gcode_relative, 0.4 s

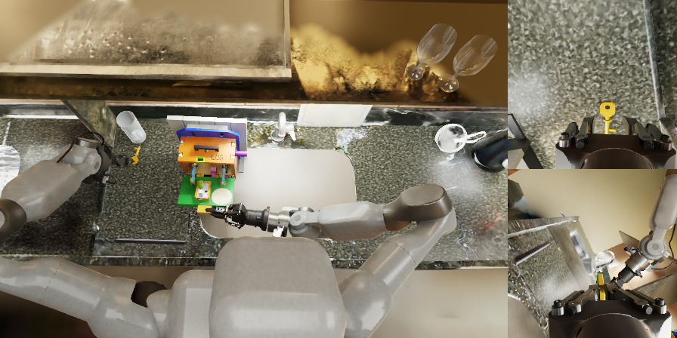R 285 126 149, 15 99 -6, 40 -1 92, 11. L 483 437 66, 33 -9 -94, 26 97 -1, 43. Camera 50 -5 1217, 33 -1 -94, 1 -100 1

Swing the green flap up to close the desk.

T1 G91 G1 X15.2 Y-0.4 Z25.5 A0.3 B12.4 C0.0 S10.0
